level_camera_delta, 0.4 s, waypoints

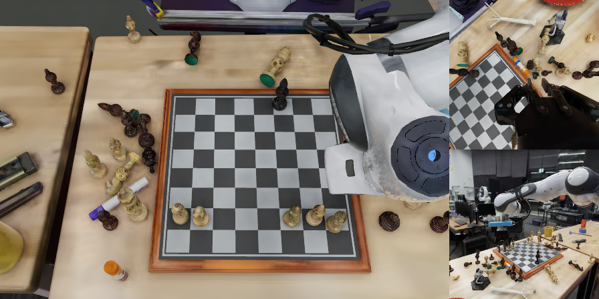R 254 614 275, 22 90 38, 74 10 -66, 31. Camera 693, -1 89 45, 100 1 0

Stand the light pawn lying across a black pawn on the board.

R524511501508497484501
